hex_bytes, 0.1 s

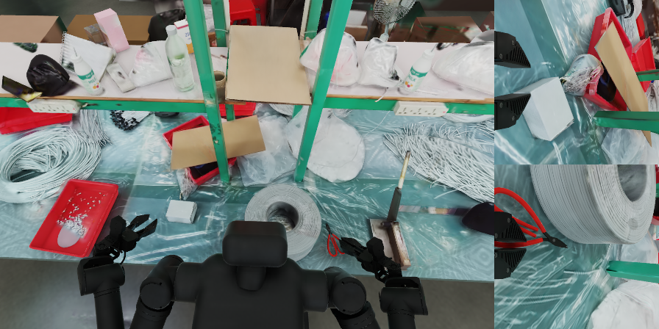R 382 1202 404, -45 61 65, 82 1 57, 8. L -414 1140 479, 35 57 74, 87 9 -48, 34. Camera 1257, -1 83 55, 100 1 0

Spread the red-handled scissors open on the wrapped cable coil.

8398207D68198387E6FFF8388068237F7816834AF6
